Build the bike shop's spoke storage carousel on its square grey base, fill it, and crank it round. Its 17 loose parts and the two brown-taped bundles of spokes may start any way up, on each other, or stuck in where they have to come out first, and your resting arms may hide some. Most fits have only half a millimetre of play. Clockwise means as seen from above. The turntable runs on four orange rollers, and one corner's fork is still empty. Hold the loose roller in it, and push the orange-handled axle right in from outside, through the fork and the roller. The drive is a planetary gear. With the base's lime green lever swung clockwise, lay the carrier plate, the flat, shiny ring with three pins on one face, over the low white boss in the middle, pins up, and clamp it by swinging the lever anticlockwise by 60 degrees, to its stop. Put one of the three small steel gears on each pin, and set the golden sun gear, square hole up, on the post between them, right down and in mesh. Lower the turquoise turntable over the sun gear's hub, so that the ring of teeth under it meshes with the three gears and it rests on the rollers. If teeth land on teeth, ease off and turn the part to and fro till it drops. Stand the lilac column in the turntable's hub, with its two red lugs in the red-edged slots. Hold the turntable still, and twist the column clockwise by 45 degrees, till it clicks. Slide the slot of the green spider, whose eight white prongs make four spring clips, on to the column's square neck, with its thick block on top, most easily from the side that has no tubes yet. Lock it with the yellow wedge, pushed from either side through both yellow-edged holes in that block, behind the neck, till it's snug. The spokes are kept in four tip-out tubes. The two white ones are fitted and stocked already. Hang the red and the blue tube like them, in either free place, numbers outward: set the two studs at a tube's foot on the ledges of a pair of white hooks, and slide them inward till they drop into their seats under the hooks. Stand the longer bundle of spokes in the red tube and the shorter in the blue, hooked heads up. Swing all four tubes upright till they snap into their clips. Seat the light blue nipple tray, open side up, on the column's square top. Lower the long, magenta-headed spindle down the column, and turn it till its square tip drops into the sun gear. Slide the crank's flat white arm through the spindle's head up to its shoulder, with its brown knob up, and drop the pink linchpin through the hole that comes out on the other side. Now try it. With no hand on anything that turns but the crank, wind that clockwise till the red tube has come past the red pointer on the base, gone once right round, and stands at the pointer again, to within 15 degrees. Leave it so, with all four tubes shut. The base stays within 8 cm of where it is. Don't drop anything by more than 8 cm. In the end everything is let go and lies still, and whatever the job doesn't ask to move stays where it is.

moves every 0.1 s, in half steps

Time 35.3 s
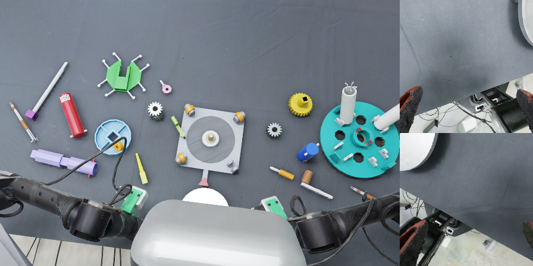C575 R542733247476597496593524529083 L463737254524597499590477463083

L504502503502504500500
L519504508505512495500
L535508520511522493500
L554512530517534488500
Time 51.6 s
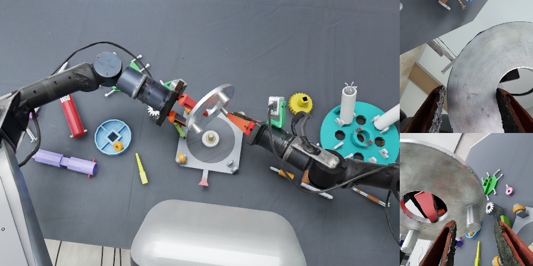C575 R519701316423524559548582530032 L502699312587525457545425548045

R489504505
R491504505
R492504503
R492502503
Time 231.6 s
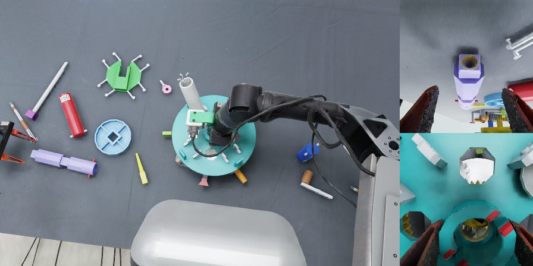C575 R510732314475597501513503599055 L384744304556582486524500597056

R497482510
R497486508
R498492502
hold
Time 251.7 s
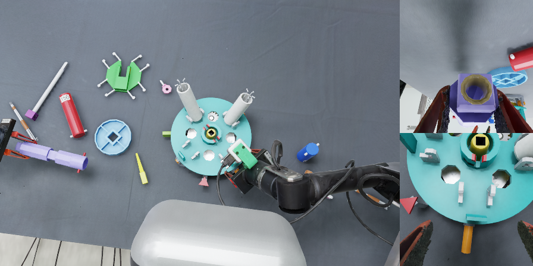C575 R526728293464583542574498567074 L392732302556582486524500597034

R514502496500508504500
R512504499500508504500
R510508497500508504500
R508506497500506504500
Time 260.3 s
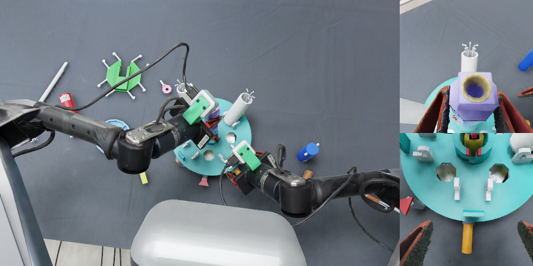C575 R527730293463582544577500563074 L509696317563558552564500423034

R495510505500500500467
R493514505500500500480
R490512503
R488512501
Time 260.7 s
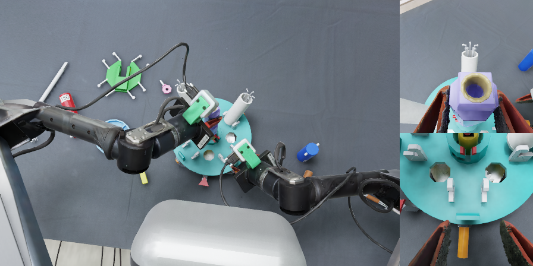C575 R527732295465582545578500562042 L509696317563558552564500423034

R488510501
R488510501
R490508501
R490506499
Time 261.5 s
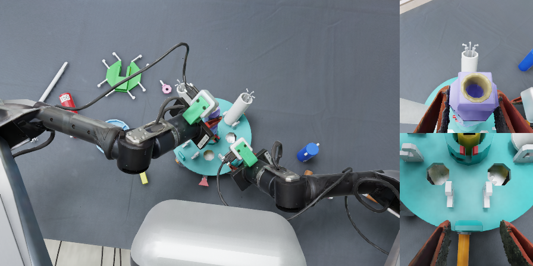C575 R526735296464582545578500562042 L509696317563558552564500423034

R490506501
R490506499
R490506499
R488508499
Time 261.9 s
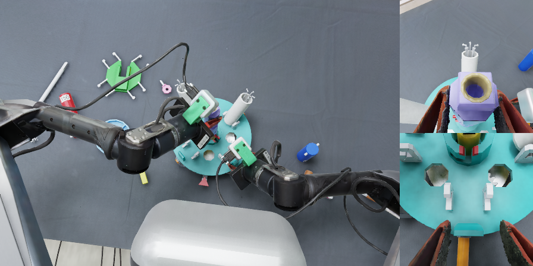C575 R526737297464582545578500562042 L509696317563558552564500423034

R490506499
R490502497
R492500497
R492500497
R494500499
R494500499
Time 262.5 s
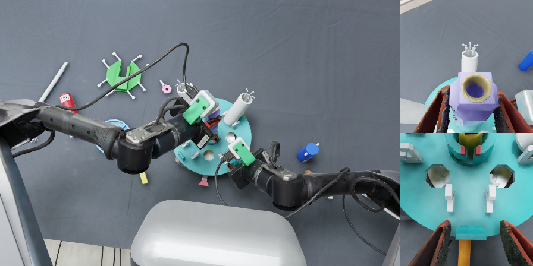C575 R525737297464582545578500562042 L509696317563558552564500423034

R496500498
R496500498
hold
hold
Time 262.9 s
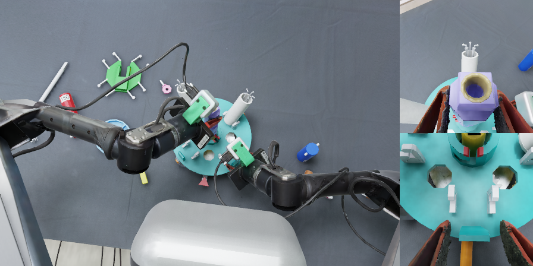C575 R525737297464582544578500563042 L509696317563558552564500423034

hold
hold
R500500500500500500460
R500500500500500500460
R500500500500500500472
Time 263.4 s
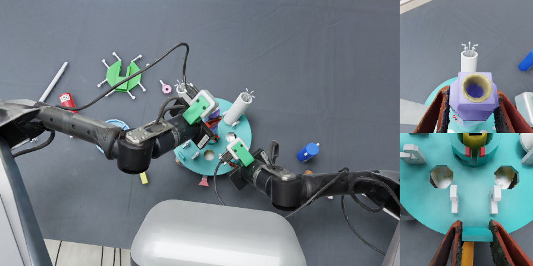C575 R524737297463582544578501563022 L509696317563558552564500423034

R502500500500500500479
R500500500500500500479
R502500502500500500479
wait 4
L502504500
L502506500498502500490
L504508500
L504508500
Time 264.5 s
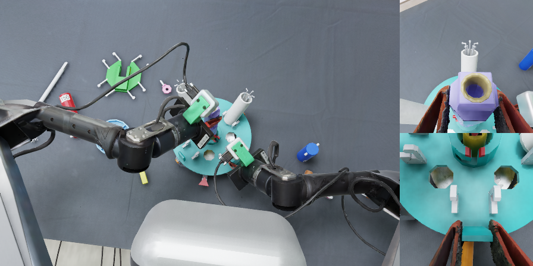C575 R524737297463582544578501563022 L509697317563558552564500423034

L506508497
L506506499
L506504499
L504502500
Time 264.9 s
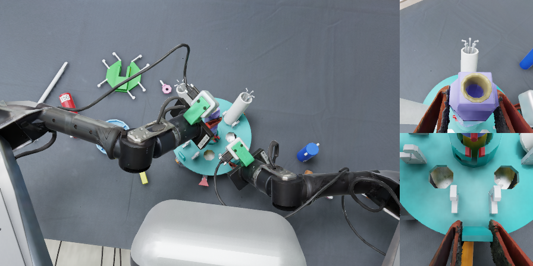C575 R524737297463582544577501563022 L510698318563559551564500423034

L504502498
L504502498
L504504498
L504504498
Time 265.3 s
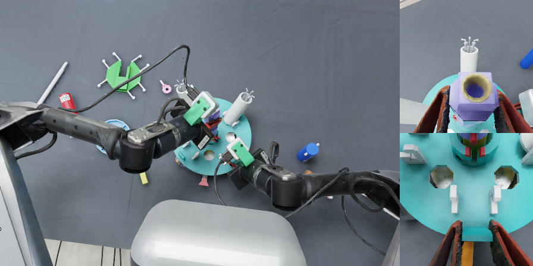C575 R524737297463582544577501563022 L510699317563559551564500423034

L504508498
L502508498498502500490
L502508496
L498508498496500500490
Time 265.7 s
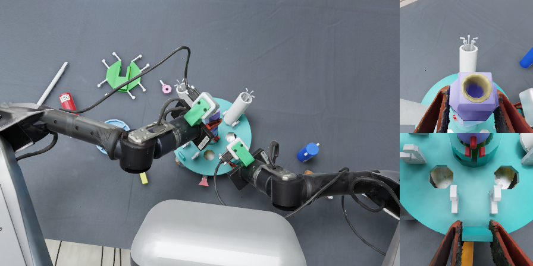C575 R524737297463582544577501563022 L510700317563559551563500422034

L496510498
L496512498496498500490
L496512497
L498514496
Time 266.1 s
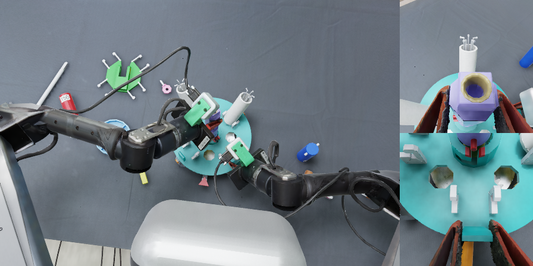C575 R524737297463582544577501563022 L510701317563559551563499422034

L500514496
L500516498498500500490
L500516498
L500518498500500500490
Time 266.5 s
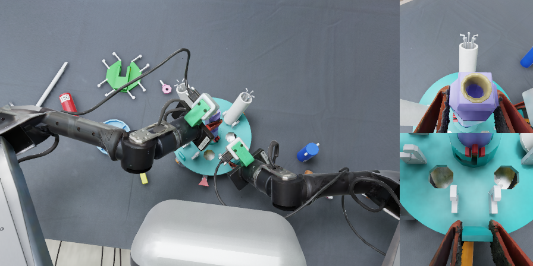C575 R524737297463582544577501563022 L510702317563558551563499422034

L502516498
L502516498502502500490
L502512500
L500510500
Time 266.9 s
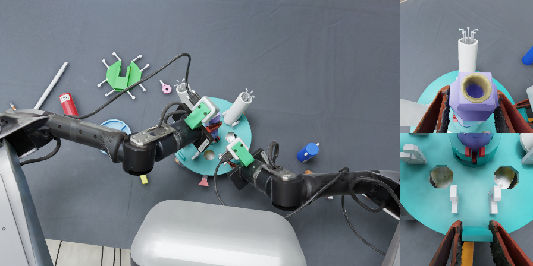C575 R524737297463582544577501563022 L510705317564558551563500422034

L498510498498498500490
L496510498496498500490
L498508498
L496508498
L496510497496498502490
L496512497
L496512497
L494512497
L494512497
L498508496
L500504498
L500500498498500500490
L498498500
L500496498500500500490
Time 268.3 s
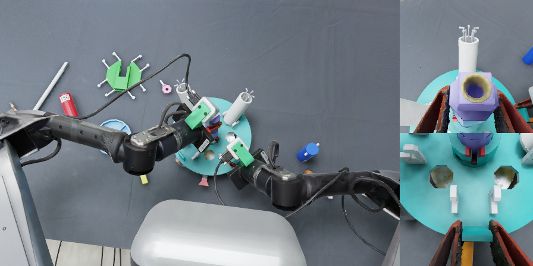C575 R524737297463582544577501563022 L510706317563558551563500422034

L502494500502502500490
L502494500
hold
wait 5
L500504498500516500490
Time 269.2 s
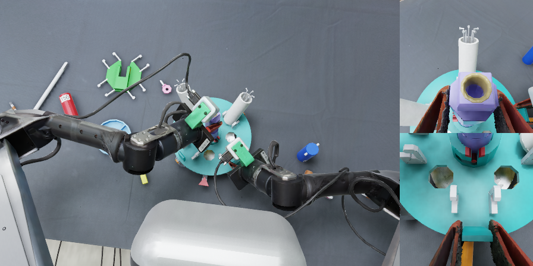C575 R524737297463582544577501563022 L510706317564559549561500421034

L500508496498532500490
L496504500496520498490
L494504503496520498490
L498504498498532500490
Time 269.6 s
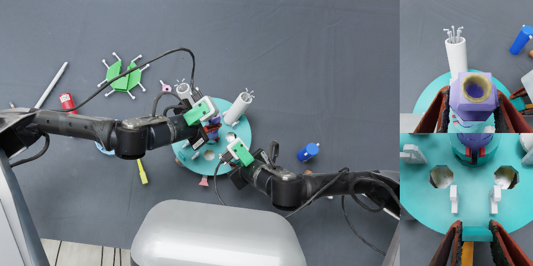C575 R524737297463582544577501563022 L511706317572559538546501411034

L496504498498538498490
L494504501496536500490
L496504502496536500490
L498504502496536500490
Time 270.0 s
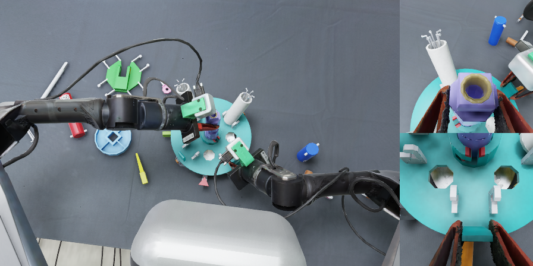C575 R524737297463582544577501563022 L510706316580559513515501401034

L498506500496536500490
L500504498496536500490
L502504498496538500490
L502504496496538502490
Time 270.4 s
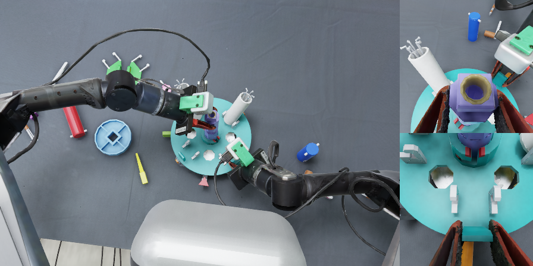C575 R524737297463582544577501563022 L510706316581558490487500401034

L504504498496522502490
L503504496498508502490
L503504496
L502506496
L502504496
L503504496
L502504496
L502504496
L502504498
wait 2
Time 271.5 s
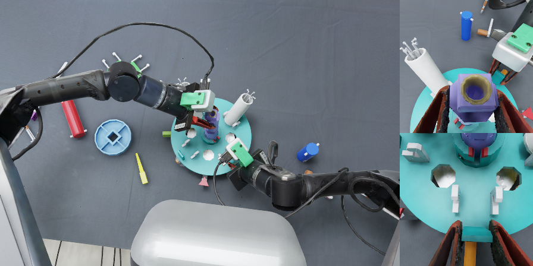C575 R524737296462582543577502564022 L510706316579559485482499402034

hold
R500500500502502500520 L502502498500502500521
R502500500502502500520 L502500498500502500521
R500500498498502500516 L500500502498498500515
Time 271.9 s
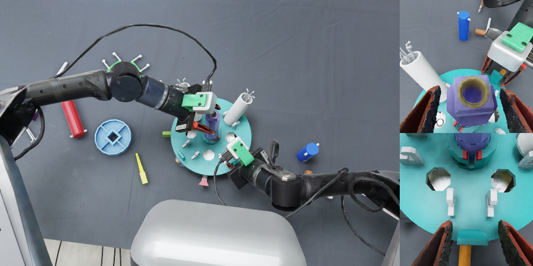C575 R524737298464581546578499563040 L511707315579559483479500402053

R497500492 L495498505
R495500495 L495498505
R495498495 L496498502
R496498497
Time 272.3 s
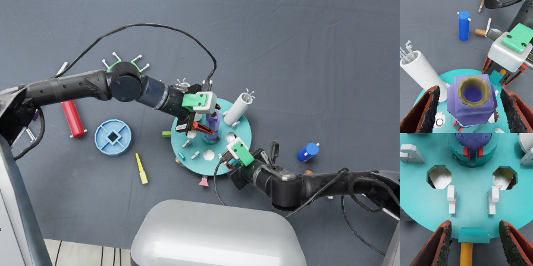C575 R524737297464582545578500563041 L511707315579559483480500402053

hold
hold
hold
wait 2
R508476485502498500500 L465470510500500500506
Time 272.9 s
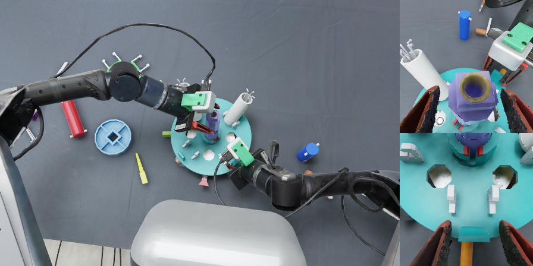C575 R524737296464582544578501563041 L510706315579559483480499402055

R519450472504498498500 L430442521500500500506
R514458480506496497500 L435442526
R510478497507498495500 L460460523
R502494500507498495500 L481474510
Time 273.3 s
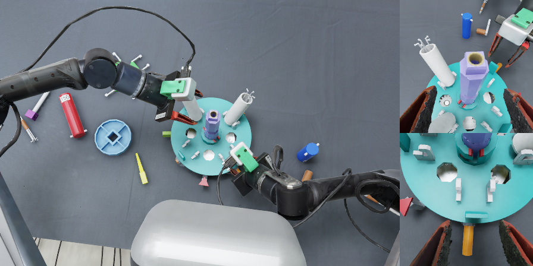C575 R526731293465582546577498564041 L500697319579559484481499402059

R496494497508496497500 L485476510
R491494495508494497500 L482474514
R489496493506494497500 L482472516
R489496493506494497500 L482474514
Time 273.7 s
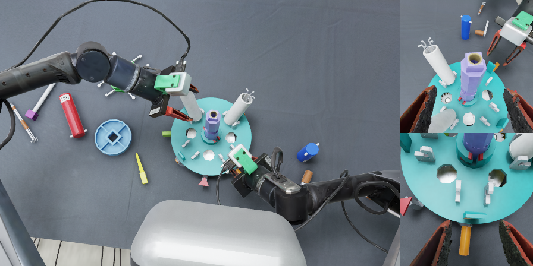C575 R526729293466580549575492565041 L497693320579559483480499402059

R491496495506496497500 L486478514
R489496495506494499500 L486478514
R489498495508492499500 L483476512
R489498495508492499500 L482474514
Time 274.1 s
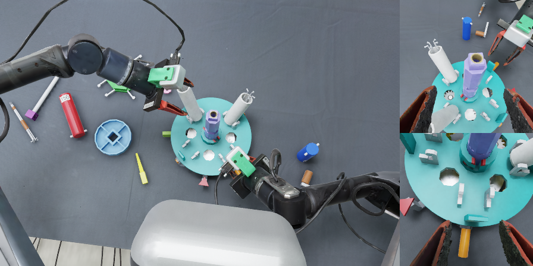C575 R525728293465578552573487567041 L495689322579559483480499402059

R489500493506494499500 L482474516
R487498494506494499500 L484474516
R487498494508492499500 L484474514
R487498495508492499500 L482474514
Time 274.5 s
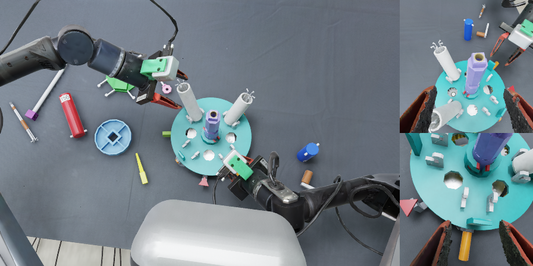C575 R524728292464576554570484569041 L492685324579559483480499402059

R491500495506494499500 L485478512
R489498495506492501500 L485476512
R487496494508488501500 L485476512
R487496494510488503500 L482474514
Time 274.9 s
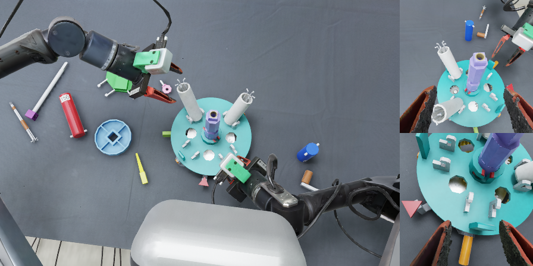C575 R521727292461573556565479573041 L489680326579559483480499402059

R489498493510488503500 L482472514
R491500493510488503500 L484472514
R498502496506494501500 L489482509
R491498495514488500500 L495492507
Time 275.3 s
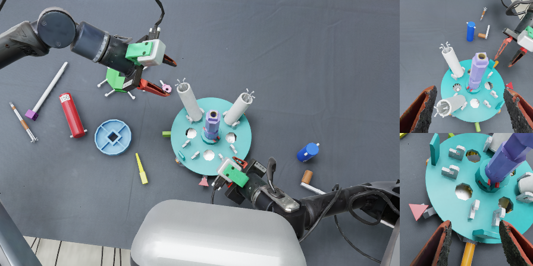C575 R519726291455568558560474576041 L486676328579559484480499402059

R481492492526478501500
R478494487529478503500
R484500486526482501500
R484500486528484497500
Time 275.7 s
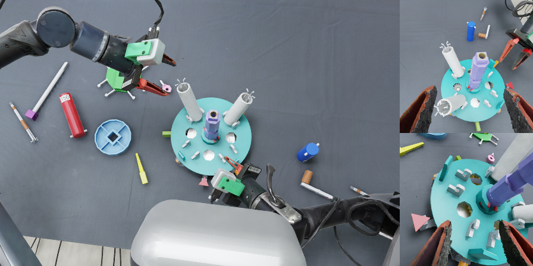C575 R515723290446555564548458577041 L486676328579559484481499402059

R482498488530486494500
R480498486529490492500
R478498487529492492500
R472496483531494488500
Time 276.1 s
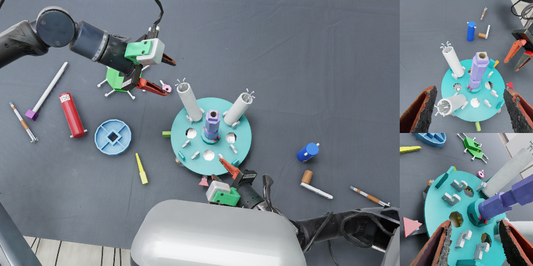C575 R512721289445544571541440569041 L486676328579559484481499402059

R470496486533496486500
R466494484532498482500
R468494482530502480500
R466492482526504479500
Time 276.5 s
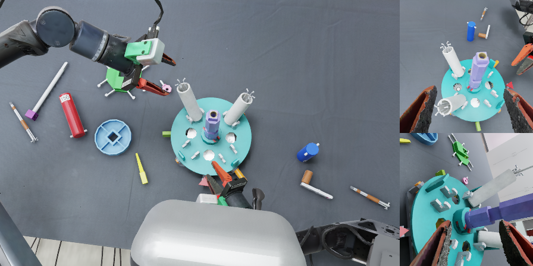C575 R508719288451532581528418550041 L486676328579559484481499402059

R464494482523504477500
R462490485521506477500
R464490484519506475500
R462490483517504478500
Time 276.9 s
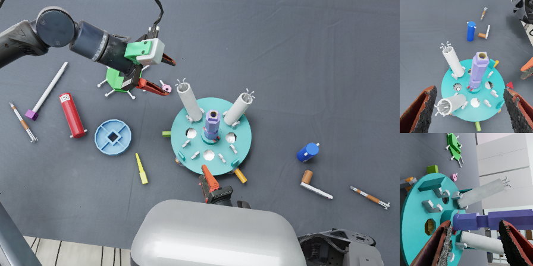C575 R503717286459527587514408536041 L486676328579559484481499402059

R466490484514502482500
R472494487512502482500
R477492491514498484500
R477494491515496488500
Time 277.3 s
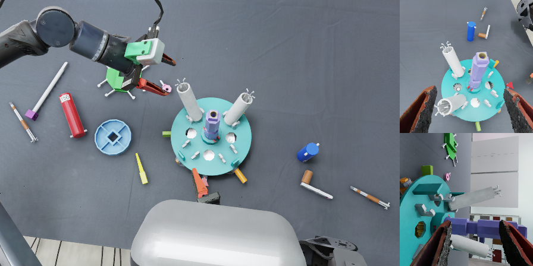C575 R499715284463523590502403526041 L486676328579559484481499402059

R481494490513494490500
R483496492511494491500
R487498495507496493500
R489498495509496495500
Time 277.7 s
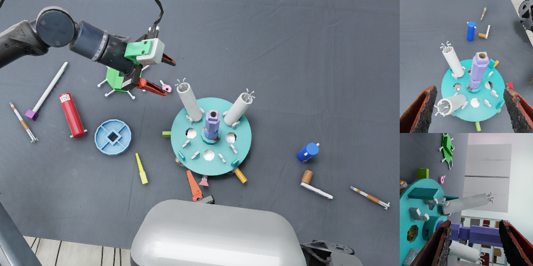C575 R496713283461518590495402517041 L486676328579559484481499402059

R487496494511496493500
R489498493511496493500
R489498495509494493500
R489498495509494493500
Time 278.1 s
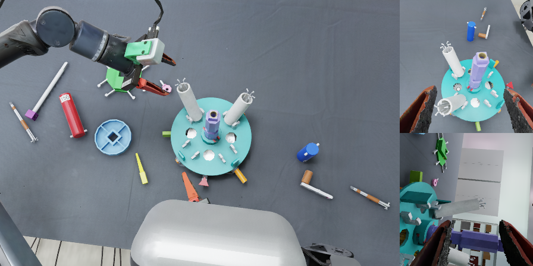C575 R494712283459514590490401511041 L486676328579559484481499402059

R494500497507496495500
R494500497505498495500
R494498497507498493500
R492498497509496493500
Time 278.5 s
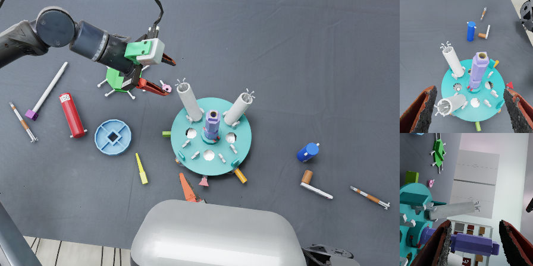C575 R492712282457511590486401505041 L486676328579559484481499402059

R491500495507496495500
R493500495507496495500
R493500495507496493500
R494500497507496493500
